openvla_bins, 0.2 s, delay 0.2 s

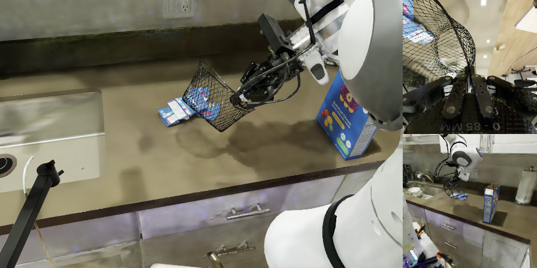R 81 -81 826, -75 54 38, 15 70 -70, 4. Camera 734, 5 -70 -71

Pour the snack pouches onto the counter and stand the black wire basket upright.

143 133 130 139 136 115 2
